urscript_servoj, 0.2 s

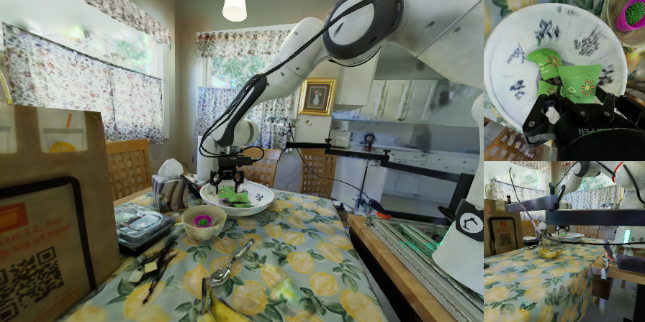R joints -18 52 -13 -89 16 138 25, 603 -332 70, -2 1 -100, 89 46 -1, 82. Camera 439 352 370, 15 -97 -21, -98 -17 8
servoj([-0.3083, 0.9044, -0.2282, -1.5493, 0.2716, 2.4005, 0.4326])
rq_move(17)

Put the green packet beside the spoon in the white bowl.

servoj([-0.3165, 0.9388, -0.2192, -1.5337, 0.2797, 2.4397, 0.4259])
rq_move(52)
